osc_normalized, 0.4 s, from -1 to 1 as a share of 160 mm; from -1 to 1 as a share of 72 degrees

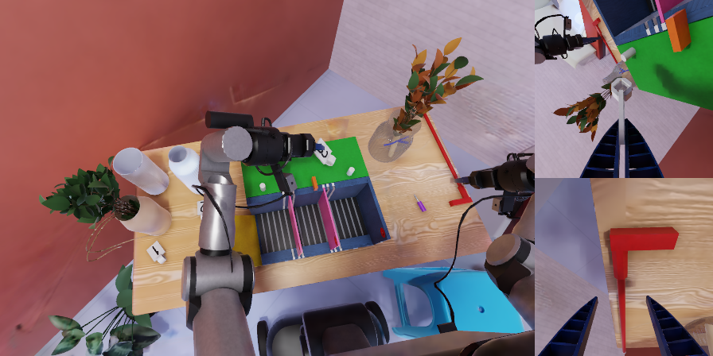R 393 -547 51, 31 -1 -95, 3 100 0, 61. L 499 -28 289, 10 -83 -55, 43 53 -73, 5. Camera 199 138 895, 37 -2 -93, -19 -98 -5

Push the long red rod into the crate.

[0.009, -0.003, -0.107, 0.000, 0.000, 0.000, 0.29, 0.000, 0.000, 0.000, 0.000, 0.000, 0.000, 1.00]
